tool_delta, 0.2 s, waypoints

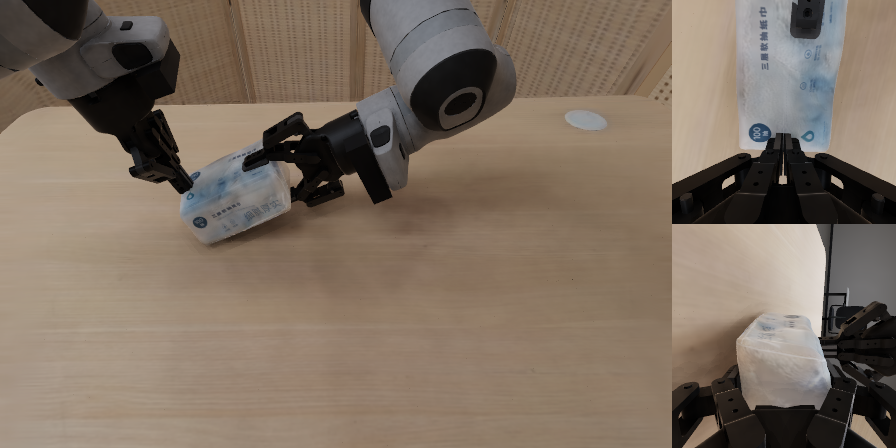R -108 325 390, -92 38 -11, -38 -92 -4, 62. L -224 311 383, 21 97 8, 22 3 -98, 1. Camera 398, -2 73 69, 100 3 0

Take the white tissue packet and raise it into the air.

R499507490501499500460 L496503470496499501499
